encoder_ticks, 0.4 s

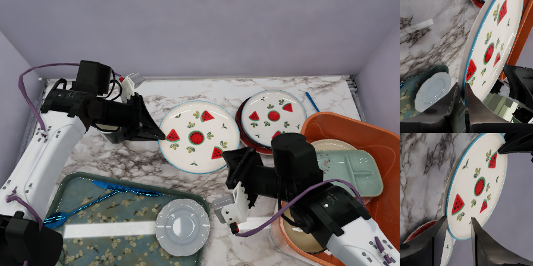R joints 24 85 67 -22 -33 -101, 368 -68 212, 35 76 -55, 45 38 81, 31. L joints -9 129 124 -59 49 -27, 455 94 190, 16 -78 -60, 2 -61 79, 7. Camera 159 -2 772, 45 -1 -89, -1 -100 0
2325,3020,2808,1796,1674,895,31,1941,3510,3455,1381,2606,1740,7

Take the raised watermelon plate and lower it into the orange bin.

2327,3040,2797,1804,1672,899,31,1942,3514,3466,1367,2614,1745,0
